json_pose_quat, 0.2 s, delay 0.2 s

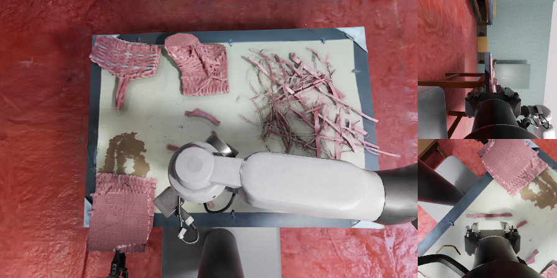R 262 64 40, -10 9 -99, 72 70 0, 68. L 56 292 3, 100 -3 -8, 8 1 100, 30. Camera 300 1 698, 12 4 -99, 0 -100 -5
{"right": {"position": [0.262, 0.064, 0.040], "rotation": [0.063, -0.390, -0.918, -0.025], "gripper": 0.068}, "left": {"position": [0.056, 0.292, 0.003], "rotation": [0.490, 0.526, 0.512, 0.470], "gripper": 0.030}}

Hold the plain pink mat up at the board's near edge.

{"left": {"position": [0.102, 0.310, 0.000], "rotation": [0.519, 0.521, 0.477, 0.481], "gripper": 0.000}}
